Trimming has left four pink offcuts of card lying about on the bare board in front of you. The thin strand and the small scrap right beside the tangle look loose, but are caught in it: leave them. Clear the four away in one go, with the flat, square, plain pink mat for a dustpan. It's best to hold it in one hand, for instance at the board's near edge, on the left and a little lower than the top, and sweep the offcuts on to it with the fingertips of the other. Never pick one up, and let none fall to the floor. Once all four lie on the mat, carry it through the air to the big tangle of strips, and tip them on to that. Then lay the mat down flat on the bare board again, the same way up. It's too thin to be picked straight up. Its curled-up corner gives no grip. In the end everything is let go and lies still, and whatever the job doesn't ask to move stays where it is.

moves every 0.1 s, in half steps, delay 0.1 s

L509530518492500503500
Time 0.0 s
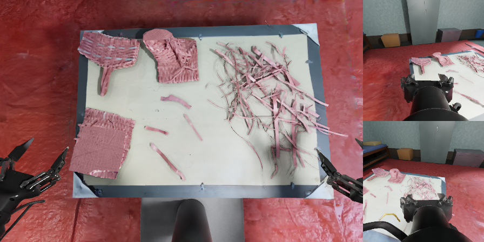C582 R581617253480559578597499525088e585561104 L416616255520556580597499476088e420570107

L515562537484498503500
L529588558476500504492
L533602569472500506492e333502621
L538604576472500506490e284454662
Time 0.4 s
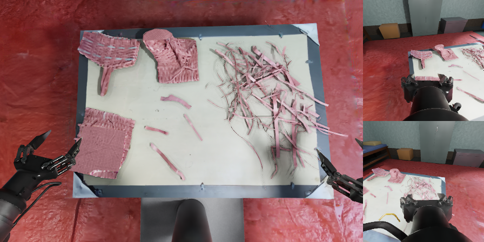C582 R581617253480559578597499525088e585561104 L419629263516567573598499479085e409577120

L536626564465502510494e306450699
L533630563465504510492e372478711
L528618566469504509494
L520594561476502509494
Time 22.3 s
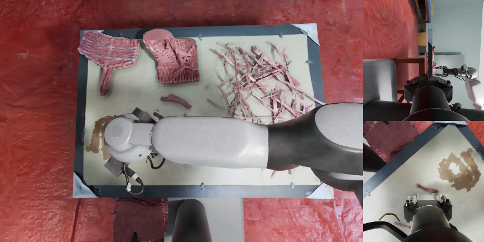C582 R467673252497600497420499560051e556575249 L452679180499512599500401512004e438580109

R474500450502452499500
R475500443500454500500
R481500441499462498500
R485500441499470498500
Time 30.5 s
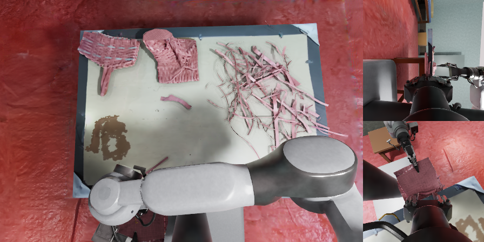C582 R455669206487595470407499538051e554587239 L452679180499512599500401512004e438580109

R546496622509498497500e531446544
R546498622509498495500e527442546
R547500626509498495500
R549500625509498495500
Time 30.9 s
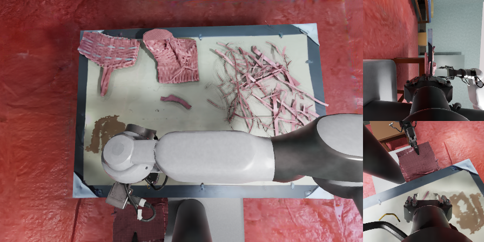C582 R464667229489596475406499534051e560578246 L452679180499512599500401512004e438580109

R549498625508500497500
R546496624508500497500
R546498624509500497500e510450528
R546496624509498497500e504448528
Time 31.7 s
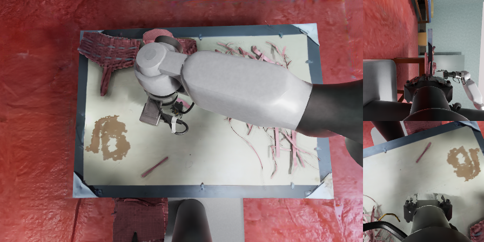C582 R482666278494599485404499529051e564563255 L452679180499512599500401512004e438580109

R540498605507500495500
R532498584506500498500
R519500546
R509500518
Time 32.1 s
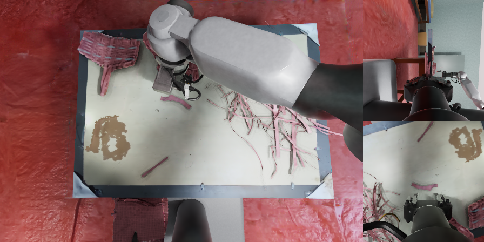C582 R489666297496599490404499528051e562560257 L452679180499512599500401512004e438580109

hold
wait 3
R489500468500494500500
R477500436500488500500
R466502398499480498500
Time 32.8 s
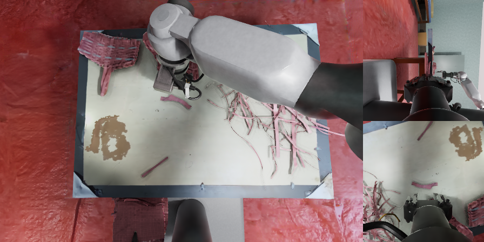C582 R488665295496599491403499526051e562560257 L452679180499512599500401512004e438580109

R463504379499476498500
R457502369498474501500
R460502370498474501500
R461502372498474501495
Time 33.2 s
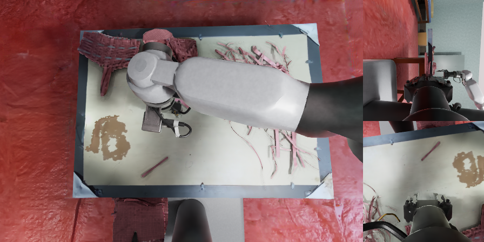C582 R481666273498600491401499511051e563562256 L452679180499512599500401512004e438580109

R458500371497474499495
R465500391497478499495
R471502413498482501500
R491502457500492500500e484494503
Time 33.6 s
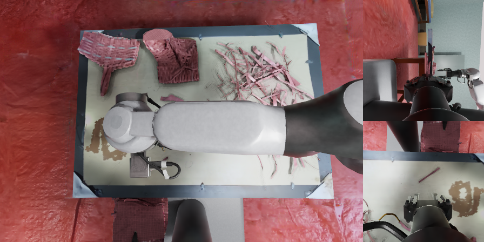C582 R473665250500599489400499495046e559564255 L452679180499512599500401512004e438580109

R498502482e493490505
R505500502
hold
hold
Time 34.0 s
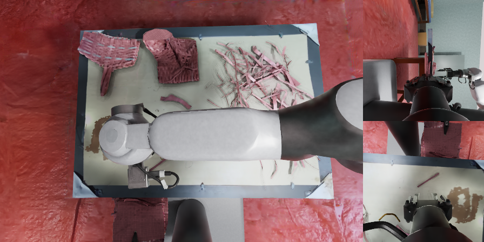C582 R472666246500599489400499492045e557564255 L452679180499512599500401512004e438580109

R503524497508500499500
R502546495515500501500
R503542480508498499500
R503526478
R501510472
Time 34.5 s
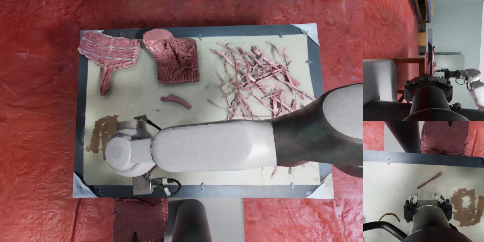C582 R472672245500600496400500492045e557566254 L452679180499512599500401512004e438580109

R504506458
R504502446500504500500
R506502445500508500500
R504502439498518501500
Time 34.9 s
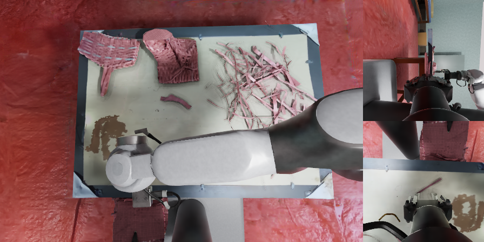C582 R472673238500600497400500495045e557569253 L452679180499512599500401512004e438580109

R503502437498528501500
R498500435494532500500
R495500432490532501500
R490502436488530502500
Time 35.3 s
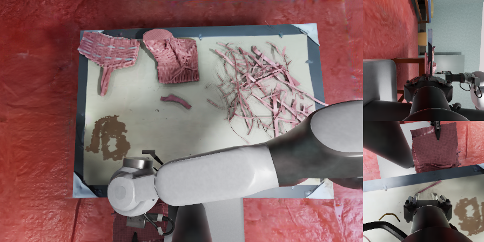C582 R472673227499600496401499516045e558574250 L452679180499512599500401512004e438580109

R488502436488528502500
R486502437486526503500
R483502436487524505500
R479502442487520505500
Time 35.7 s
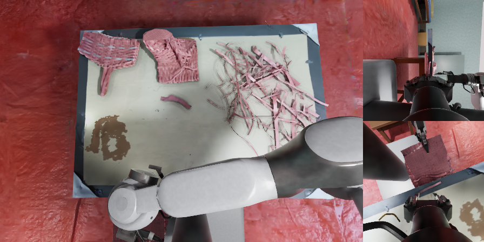C582 R469673215495599489407499536045e559581244 L452679180499512599500401512004e438580109

R478502438485516505500
R478502444483510506500e510538462
R479500448484502508500e510536462
R493480486484500508500
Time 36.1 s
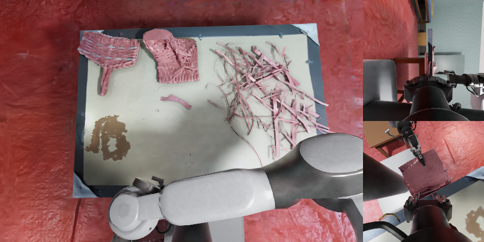C582 R464673204489597479410500544045e561587239 L452679180499512599500401512004e438580109

R504460518484500508500
R517470572495500504500
R528488603504498499500
R535498623509498495500
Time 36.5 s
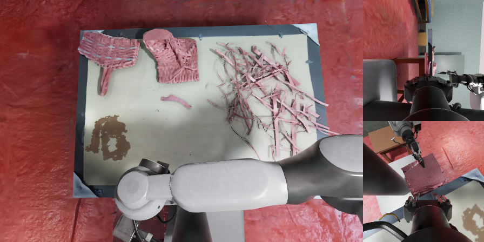C582 R466668210486595471410499543045e566585239 L452679180499512599500401512004e438580109

R534498626509498497500e517446541
R534496626508498497500e515444541
R539498628509498495500
R538500624509498495505
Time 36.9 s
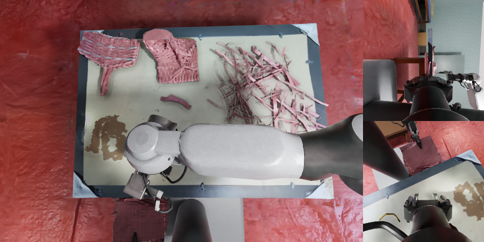C582 R473667235489596476408499540045e569576246 L452679180499512599500401512004e438580109

R535498623509498495505
R538498624509498495505
R536496625508498497500e497454527
R536496625508498497500e490456527
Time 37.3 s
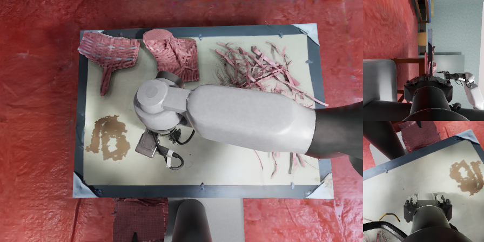C582 R480667259492598482407499537050e570569251 L452679180499512599500401512004e438580109

R539498628509498495500
R537500623509498495500
R537498623509498495500
R533498605508498497500
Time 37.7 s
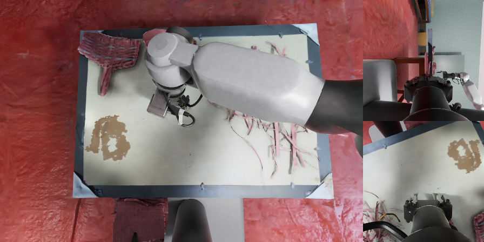C582 R487666284495599487406499534051e567562255 L452679180499512599500401512004e438580109

R526498584506500498500
R514500546
R504498518
hold
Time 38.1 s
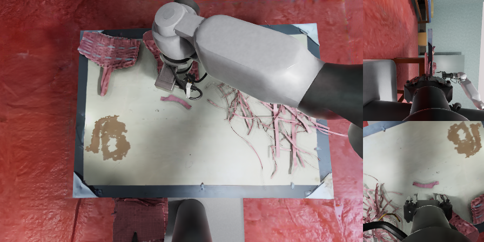C582 R491666297496599490406500533051e563560256 L452679180499512599500401512004e438580109

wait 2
R499522498508500497500
R499546498515500495500
R497544480507498495500
R496528476
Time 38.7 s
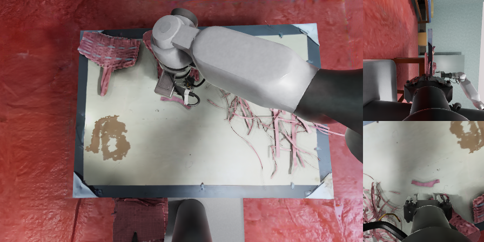C582 R491671298498600496406499533051e563561256 L452679180499512599500401512004e438580109

R490512472
R486508456
R482504443
R483502440
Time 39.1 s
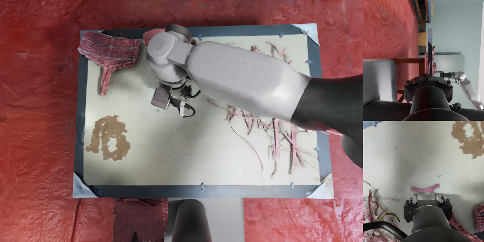C582 R488673292498600497406500534051e563563255 L452679180499512599500401512004e438580109

R480502433500500500500
R480504431
R479504429
R477502430500500500500
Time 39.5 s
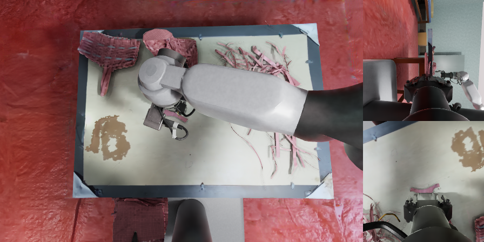C582 R484673280498600497406499534051e565565254 L452679180499512599500401512004e438580109

R477502430
R479504429497500499500
R478504432
R475502430
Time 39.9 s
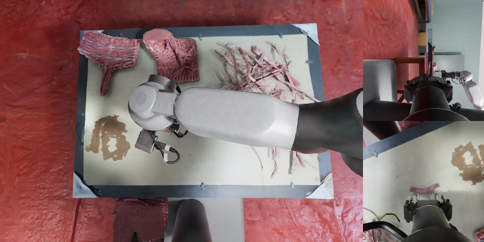C582 R480673267499600497407500536051e564568252 L452679180499512599500401512004e438580109

R477502430498500501500
R477502430
R475502430
R475502430500500500500
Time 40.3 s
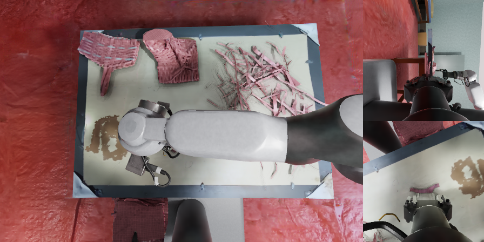C582 R475673254498600497407500536051e562571251 L452679180499512599500401512004e438580109

R477502430e478508499
R477502430e476508498
R476500432
R478502432
